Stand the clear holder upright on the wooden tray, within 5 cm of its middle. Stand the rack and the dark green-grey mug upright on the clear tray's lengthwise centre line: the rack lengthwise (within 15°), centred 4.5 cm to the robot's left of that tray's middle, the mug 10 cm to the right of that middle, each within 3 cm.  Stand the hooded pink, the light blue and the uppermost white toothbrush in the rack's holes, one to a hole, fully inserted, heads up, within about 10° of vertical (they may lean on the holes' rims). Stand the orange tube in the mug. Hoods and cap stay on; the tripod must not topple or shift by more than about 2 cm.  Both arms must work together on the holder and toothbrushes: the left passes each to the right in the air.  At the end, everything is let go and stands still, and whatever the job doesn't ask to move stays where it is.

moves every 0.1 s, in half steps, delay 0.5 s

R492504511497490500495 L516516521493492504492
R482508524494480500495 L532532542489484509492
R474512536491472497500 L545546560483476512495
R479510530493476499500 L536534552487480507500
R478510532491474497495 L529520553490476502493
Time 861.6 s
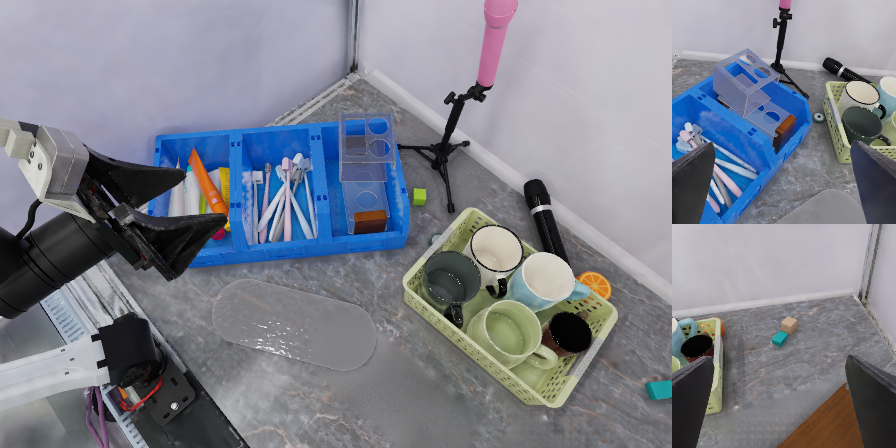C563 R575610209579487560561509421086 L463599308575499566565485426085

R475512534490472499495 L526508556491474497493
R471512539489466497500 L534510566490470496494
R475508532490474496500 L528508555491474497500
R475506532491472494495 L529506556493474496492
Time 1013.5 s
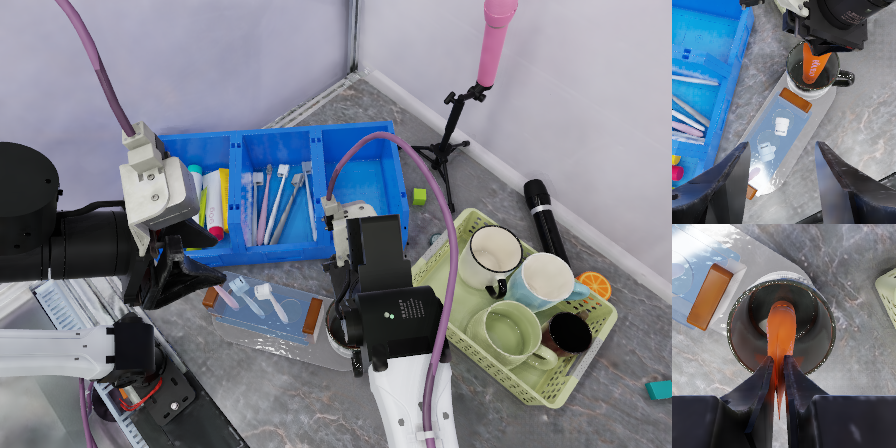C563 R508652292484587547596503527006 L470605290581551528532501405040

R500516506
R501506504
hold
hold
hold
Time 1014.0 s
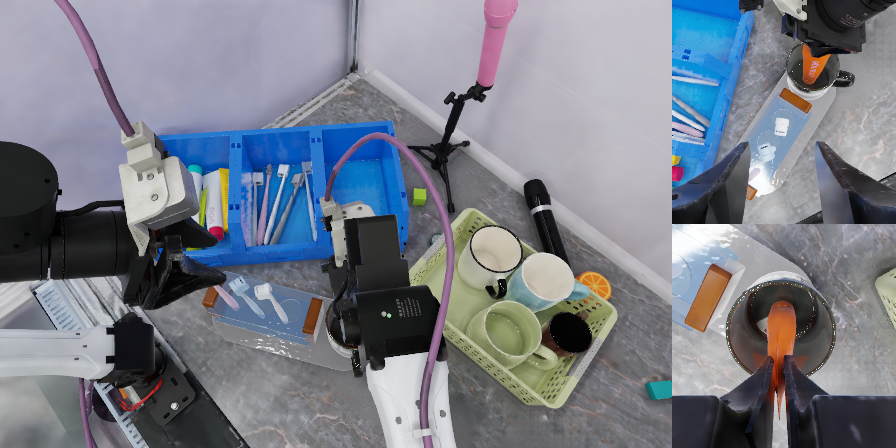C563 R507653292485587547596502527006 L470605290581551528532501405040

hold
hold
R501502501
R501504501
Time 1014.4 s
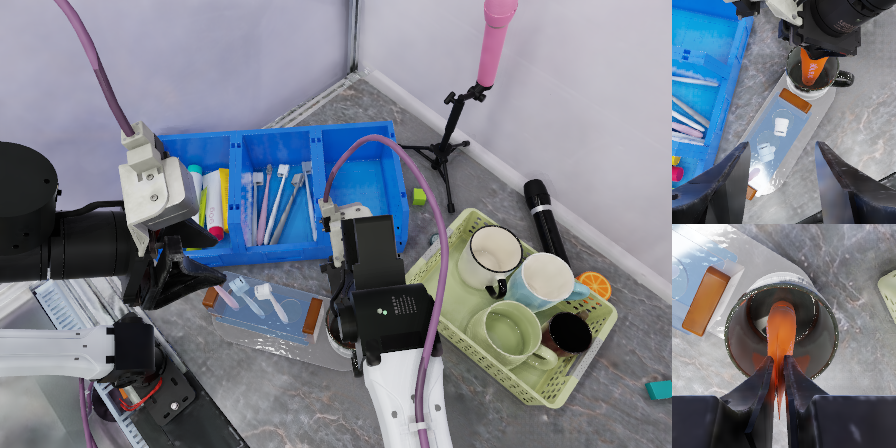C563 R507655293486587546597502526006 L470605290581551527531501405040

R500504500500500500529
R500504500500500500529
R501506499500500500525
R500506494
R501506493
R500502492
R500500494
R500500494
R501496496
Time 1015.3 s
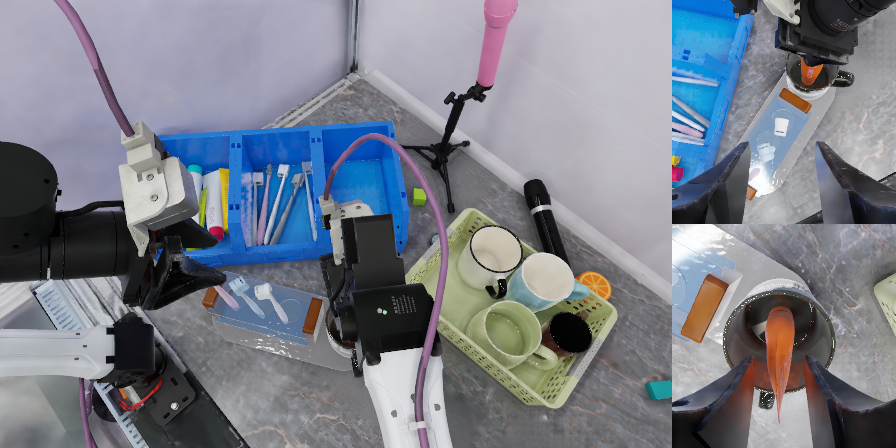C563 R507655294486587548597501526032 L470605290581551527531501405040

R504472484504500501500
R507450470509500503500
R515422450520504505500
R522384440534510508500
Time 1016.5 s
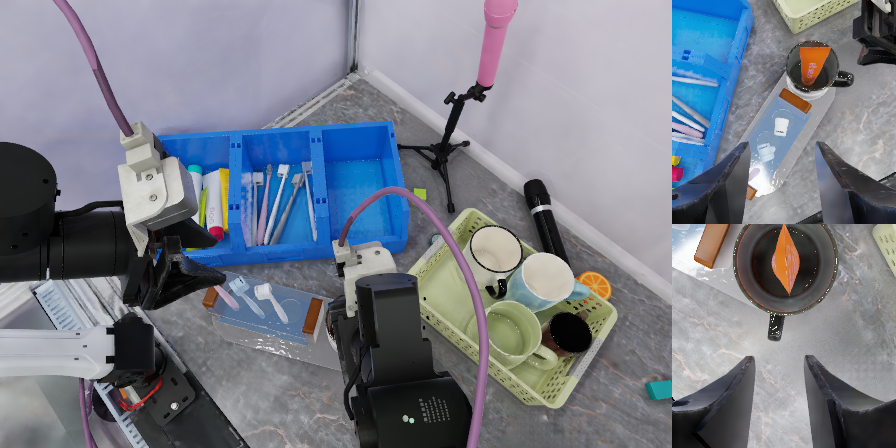C563 R511643275487581558598502520032 L470605290581551527531501405040

R512496514506506500500
R510496513506506500500
R509494511504506501500
R507496507
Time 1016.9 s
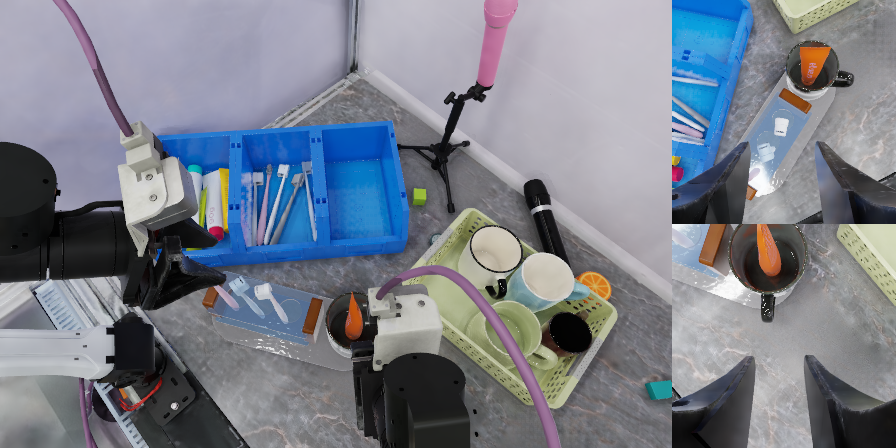C563 R515632266492568573600502510032 L470605290581551527531501405040

R504500504
hold
hold
hold
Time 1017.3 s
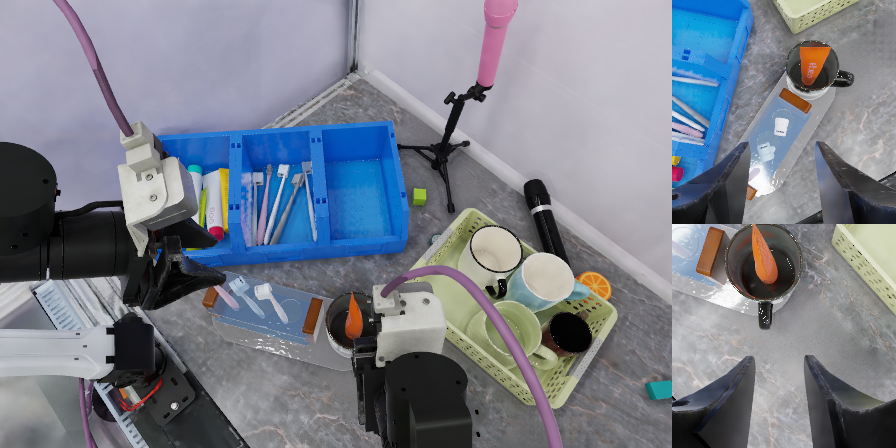C563 R515631268493566574600502507032 L470605290581551527531501405040

hold
hold
hold
hold
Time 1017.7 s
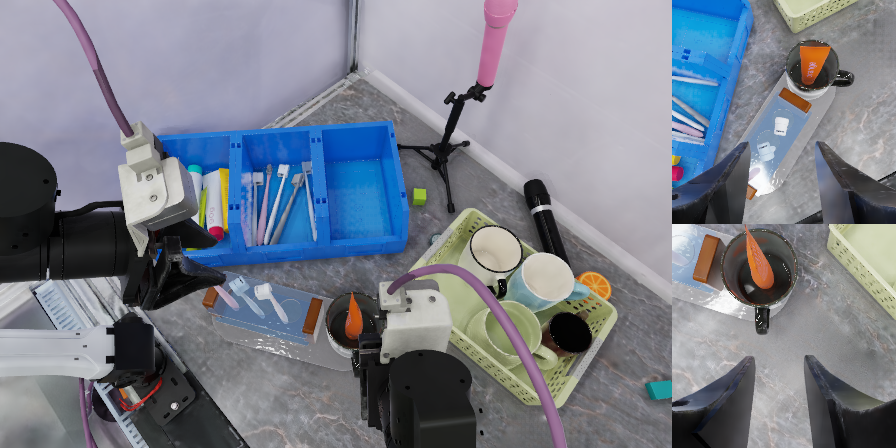C563 R516631268494566575600502506032 L470605290581551527531501405040

hold
hold
hold
hold
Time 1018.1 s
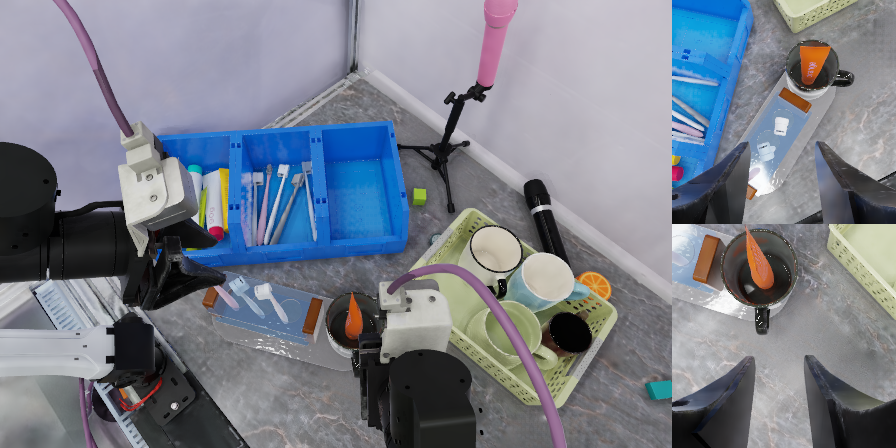C563 R516631268494566575600502506032 L470605290581551527531501405040

hold
hold
hold
hold
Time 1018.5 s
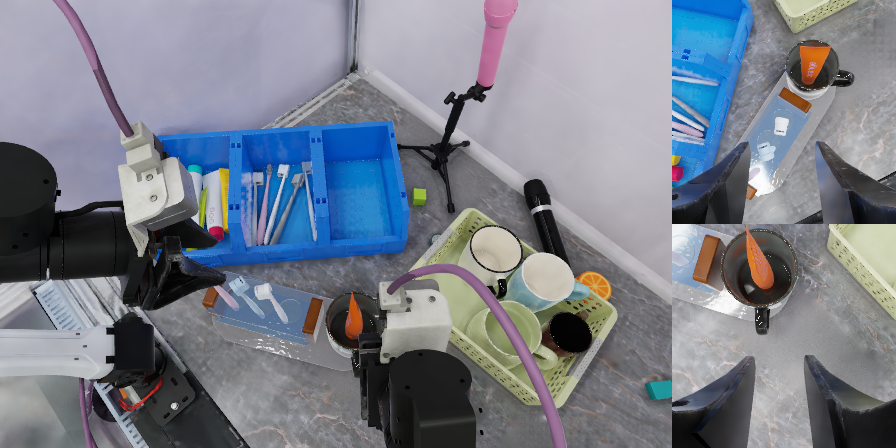C563 R516631268494566575600502506032 L470605290581551527531501405040

done
